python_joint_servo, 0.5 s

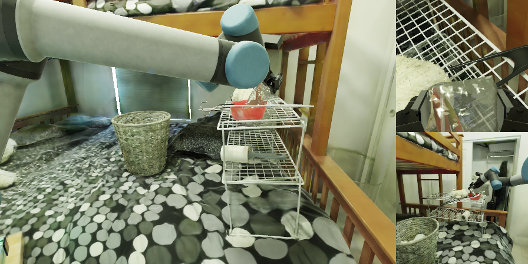R joints -201 -61 72 -146 -57 -16, 851 -45 446, 75 28 -59, 24 -96 -16, 53. Camera 256 -495 528, 56 77 -31, 81 -59 -2
arm.servo_j([-3.514, -1.063, 1.250, -2.552, -0.999, -0.286])
arm.gripper.move(0.053)

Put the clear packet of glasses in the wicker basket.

arm.servo_j([-3.526, -1.200, 1.180, -2.276, -1.005, -0.331])
arm.gripper.move(0.013)
